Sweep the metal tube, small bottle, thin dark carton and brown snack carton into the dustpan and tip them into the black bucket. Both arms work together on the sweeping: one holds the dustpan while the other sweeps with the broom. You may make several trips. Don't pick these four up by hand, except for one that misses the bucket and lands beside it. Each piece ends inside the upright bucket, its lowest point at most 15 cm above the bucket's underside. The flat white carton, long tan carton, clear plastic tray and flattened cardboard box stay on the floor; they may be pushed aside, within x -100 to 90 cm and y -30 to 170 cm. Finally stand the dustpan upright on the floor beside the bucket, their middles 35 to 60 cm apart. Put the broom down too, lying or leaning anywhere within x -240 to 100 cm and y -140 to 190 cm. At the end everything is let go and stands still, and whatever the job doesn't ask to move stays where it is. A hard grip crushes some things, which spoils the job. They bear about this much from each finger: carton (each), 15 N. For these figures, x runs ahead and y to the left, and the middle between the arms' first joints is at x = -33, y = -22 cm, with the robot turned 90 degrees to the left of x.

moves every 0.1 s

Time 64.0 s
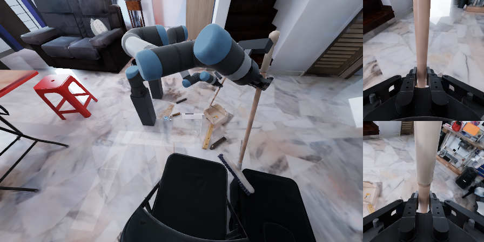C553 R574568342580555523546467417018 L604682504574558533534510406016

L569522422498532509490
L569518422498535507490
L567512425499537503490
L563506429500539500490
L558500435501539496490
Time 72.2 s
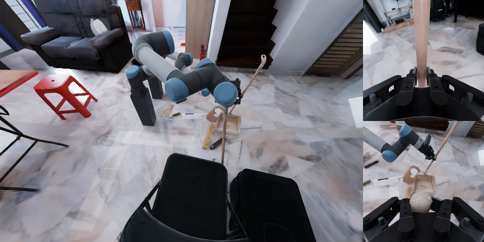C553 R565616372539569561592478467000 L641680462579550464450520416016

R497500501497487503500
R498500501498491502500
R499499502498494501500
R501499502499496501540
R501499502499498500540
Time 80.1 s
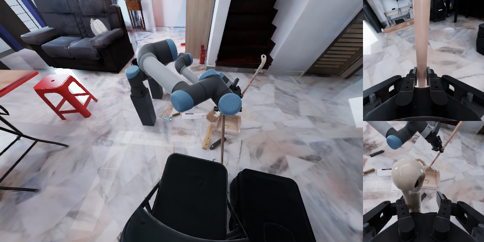C553 R565627367533573560594477476051 L641680462579550464450520416016

R499505497
R499505497499501500500
R499505497
R499506497
R499504497
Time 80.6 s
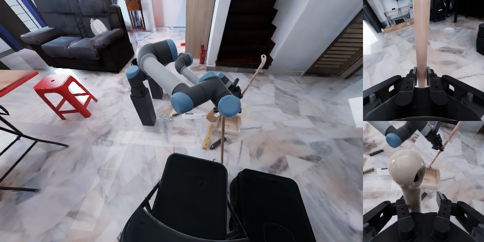C553 R566629366533573560594477476051 L641680462579550464450520416016

R499502497
R499502497
R499502497
R499503497
R499504497
R499504497
R499505497
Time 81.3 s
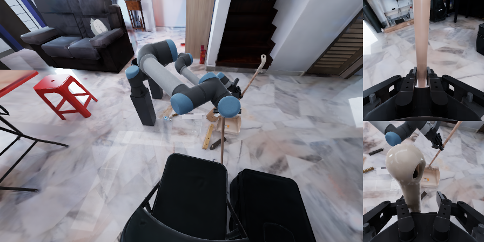C553 R566629365533573559594477476051 L641680462579550464450520416016

R499505496
R499505496
R499505496
R499504496
R499504496499501500500
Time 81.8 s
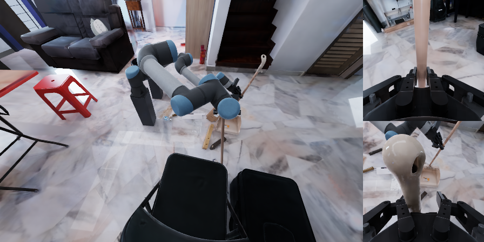C553 R565631365533573559594477476051 L641680462579550464450520416016

R500504496
R500504496
R499504497
R499504497
R499504497
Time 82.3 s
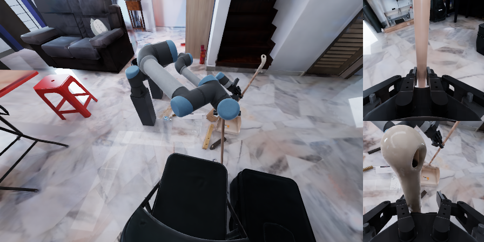C553 R566632364534574559594477475051 L641680462579550464450520416016

R499504497
R499505497
R499505497
R499505496499500500500
R499505496
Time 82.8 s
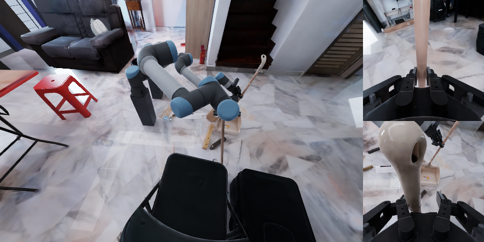C553 R566633364534574558594477475051 L641680462579550464450520416016

R499505496
R499505497
R499506497
R499506497
R499506497
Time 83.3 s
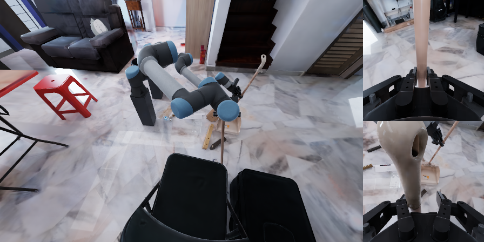C553 R566634363534574558594476476051 L641680462579550464450520416016

R499506497
R499506497
R499505496499501500500
R499505496
R499505496
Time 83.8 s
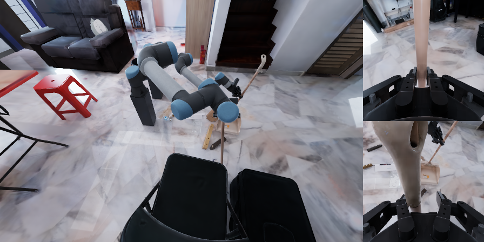C553 R566635362534574558594476475051 L641680462579550464450520416016

R499505497
R499504497
R499504497
R498504497
R498505497
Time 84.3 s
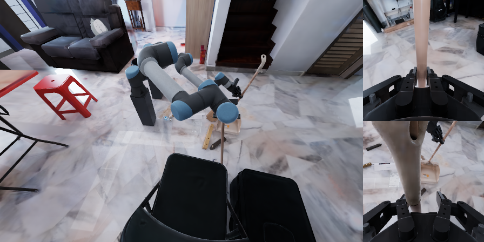C553 R566636362534575557594476475051 L641680462579550464450520416016

R498505497
R499505497
R499506497
R499506497
R499505497499501499500
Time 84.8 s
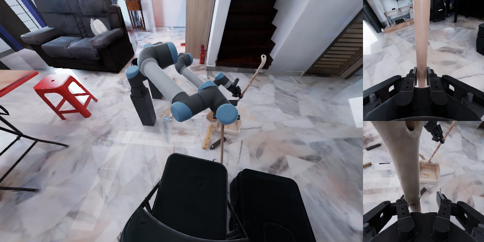C553 R566637361534575557594476475051 L641680462579550464450520416016

R499505496
R499505496
R499503497
R499501497
R499501497
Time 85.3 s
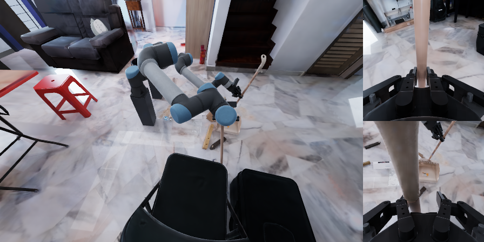C553 R566639360535575556594475475051 L641680462579550464450520416016

R499501497
R499502497
R499503497
R499503497
R499504497
R500504497
R500504497
R500504496
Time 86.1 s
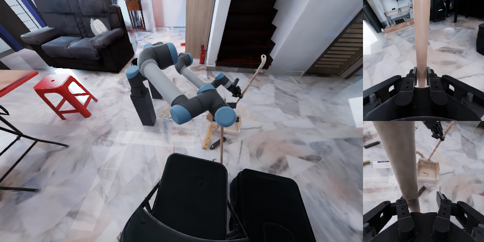C553 R566640360535575556594475475051 L641680462579550464450520416016

R500504496
R500504496
R500504496
R500504496499500500500
R499503496
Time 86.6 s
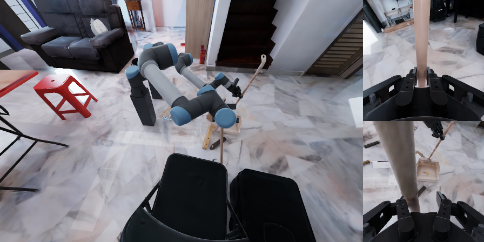C553 R566641359535575556594475475051 L641680462579550464450520416016

R499503496
R499503496
R500503496
R500503496
R500502497499501499479
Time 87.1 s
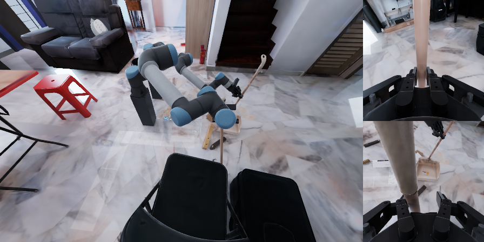C553 R566642359535575556594475475051 L641680462579550464450520416016

R500501497499501499479
R499501498499501500479
hold
R499498499500500500492
R499497500
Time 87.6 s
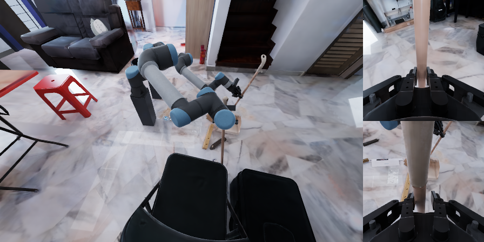C553 R566643358535575555593475474030 L641680462579550464450520416016

R499497500
R500497500
R500497500
R501498500
hold
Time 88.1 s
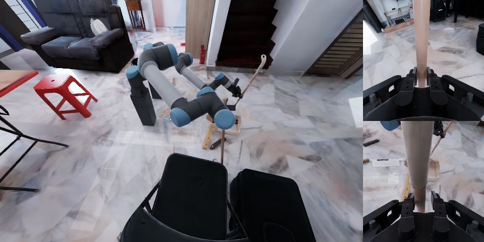C553 R566643358535575555593475475030 L641680462579550464450520416016

hold
hold
hold
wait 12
R500500500500504499500
R500499500501507498500
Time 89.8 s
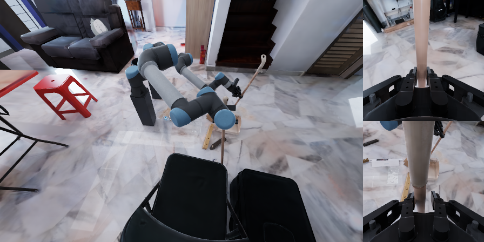C553 R566643358536575555593475474030 L641680462579550464450520416016

R500497498502514495500
R500494496503520493500
R499492495504525491500
R499491494504527490500
R499491495504529490500
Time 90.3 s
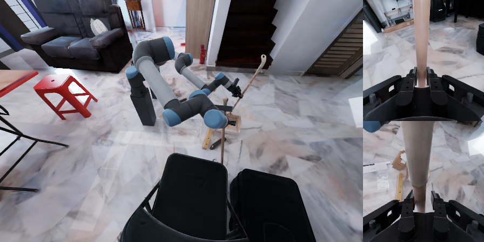C553 R567644357551571549584470455030 L641680462579550464450520416016

R498491495504529489500
R498491495504529490500
R498490494505528490500
R498491495504522492500
R498491495504521492500
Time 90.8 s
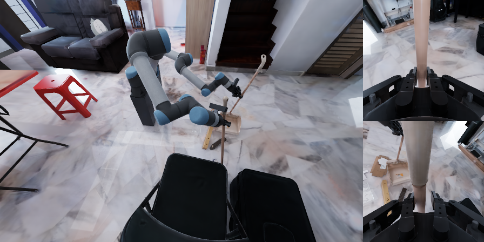C553 R567643356570563535565466432030 L641680462579550464450520416016

R498491494503521492500
R498491494503519493500
R498491494503521492500
R498491494503522492500
R498491494502519493500
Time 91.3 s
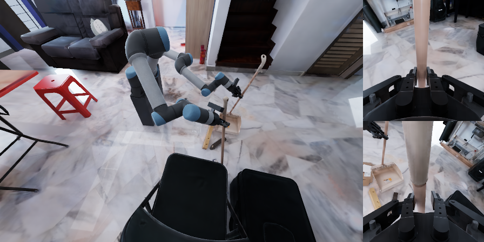C553 R567642355580556521546465419030 L641680462579550464450520416016

R498491494503521492500
R498492494503523491500
R498493495503522492500
R498495496503521492500
R498496497502515494500
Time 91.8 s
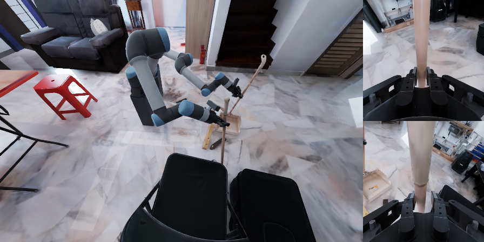C553 R567641353587549504524465410030 L641680462579550464450520416016

R499497498502509496500
R499498499501505498500
hold
hold
hold
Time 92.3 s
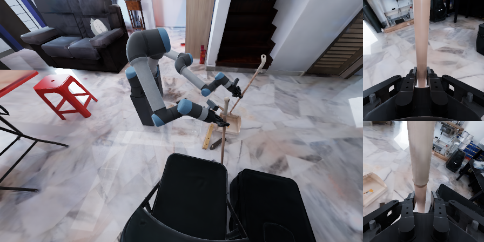C553 R566640353588547500518466408030 L641680462579550464450520416016

hold
hold
hold
hold
hold
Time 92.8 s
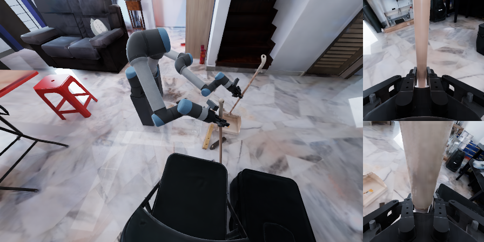C553 R566640353588547499518466408030 L641680462579550464450520416016

hold
R501500499501503499500
R501502498502506498500
R502504495503511496500
R502508493505516494500
R503511491505520492500
R503512490506522491500
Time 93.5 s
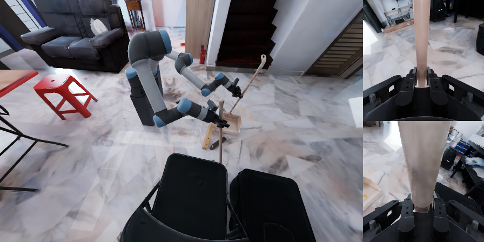C553 R567641351590543490505468405030 L641680462579550464450520416016

R503513490506523491500
R502513490506524490500
R502513490506524490500
R501514489506525490500
R501514489505525490500
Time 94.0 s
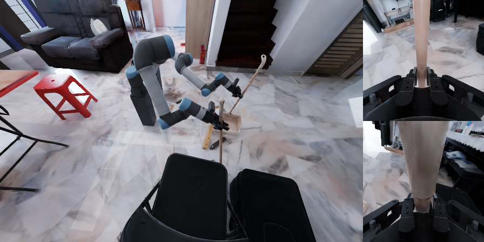C553 R568644348588536470478474406030 L641680462579550464450520416016

R501514489505525490500
R501514489505524491500
R500514489505524491500
R500511491504520492500
R500508493503517493500
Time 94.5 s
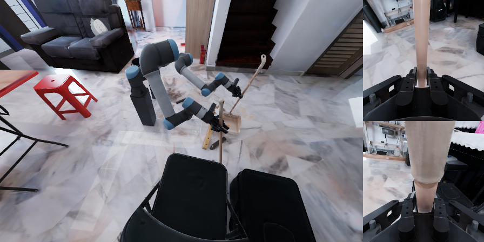C553 R568648345581530450454482413030 L641680462579550464450520416016

R499501498502511495500
R498496503501507497500
R497490508500504499500
R496487512
R496483514
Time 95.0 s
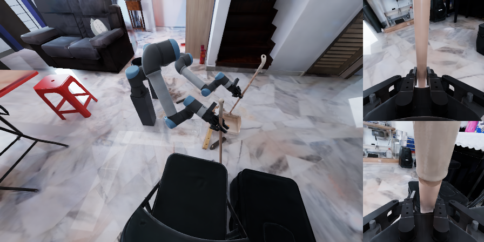C553 R567647346578529445447484417030 L641680462579550464450520416016

R495481515500501501500
R495480516
R495479516
R495480516499501501500
R495480515
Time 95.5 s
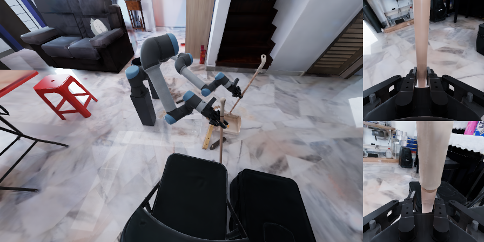C553 R566642351577530444446484417030 L641680462579550464450520416016

R496484513
R497487510
R498491506
R499493504
R499495502
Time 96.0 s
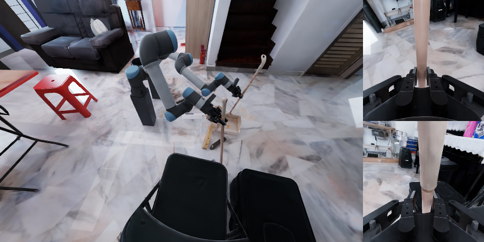C553 R565639354577530443446483418030 L641680462579550464450520416016

R500496501
R500497500
R500497500
R500498500
hold
hold
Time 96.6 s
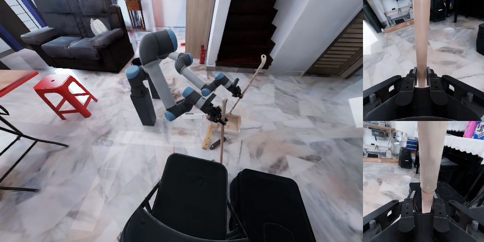C553 R565638354577529443446483418030 L641680462579550464450520416016

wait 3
R499500501500499501500
hold
R498499502499497501500
R497499502499497501500
R496499501499496501500
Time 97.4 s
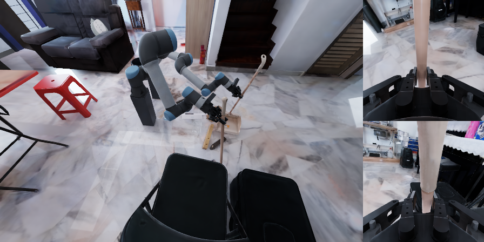C553 R565638355578530445448482417030 L641680462579550464450520416016

R496499501499496501500
R496499500499497500500
R496499500499496501500
R496499500499495501500
R496499501498494502500
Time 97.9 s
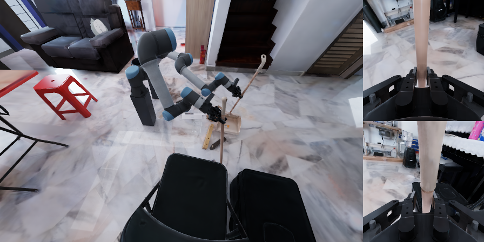C553 R564638356580530448452480415030 L641680462579550464450520416016

R497499500499495502500
R497499500498493502500
R497499500498491503500
R498500500497488504500
R498500500497486505500
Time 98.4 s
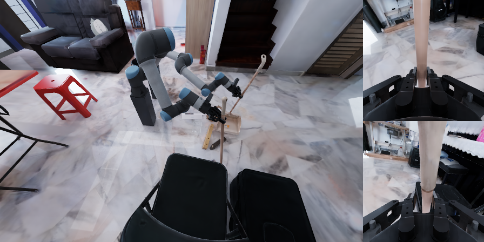C553 R563638356583532455460477411030 L641680462579550464450520416016

R498500500497485505500
R498500500497485505500
R498500500498487504500
R499499499498490503500
R499498498498493502500
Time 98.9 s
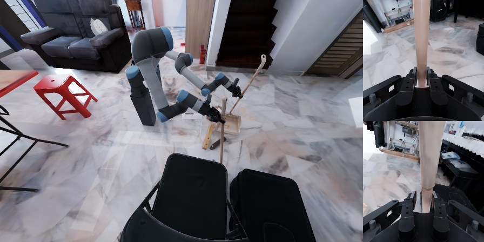C553 R563639357587535466475474407030 L641680462579550464450520416016

R499498497499496501500
R499498497
R499498497
R500498497
R500498497
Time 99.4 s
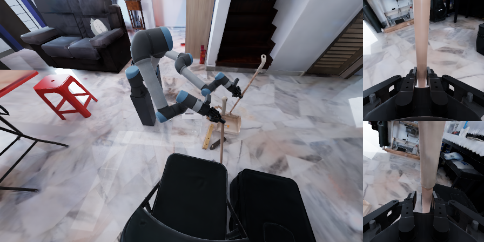C553 R563639357588536469478473406030 L641680462579550464450520416016

R500498497
R500499498
hold
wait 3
R500501501500499501500
R500501501499497501500
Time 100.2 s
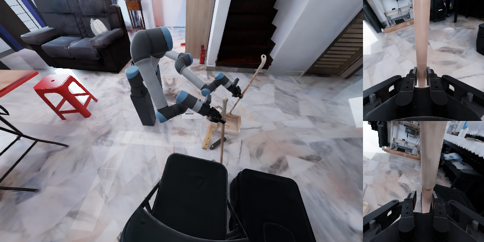C553 R563638356588535469478473406030 L641680462579550464450520416016

R500502501499494502500
R500501502498491503500
R500501502497488504500
R500500502497486505500
R500499502497486505500
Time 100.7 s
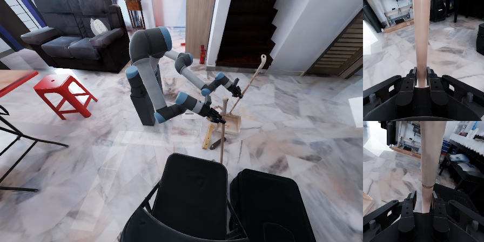C553 R563639357589538476488470405030 L641680462579550464450520416016

R500499501497487504500
R499498501498491503500
R499498500499494502500
R500498500499497501470
R500498500499498500470
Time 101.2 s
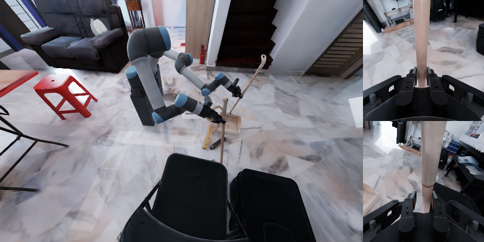C553 R563639357590541484497468405030 L641680462579550464450520416016

R500498500500499500470
hold
R500499500500500500482
R500499500500500500482
R500499500500500500482
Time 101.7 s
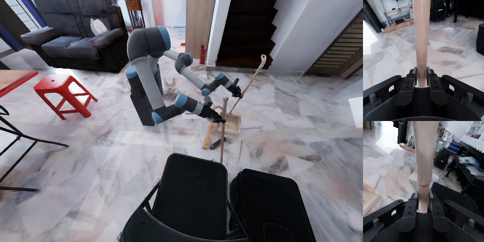C553 R563639357590541485498468405017 L641680462579550464450520416016

hold
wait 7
R501498501
R502497502
R500492508500498500490
R498488515500496500490
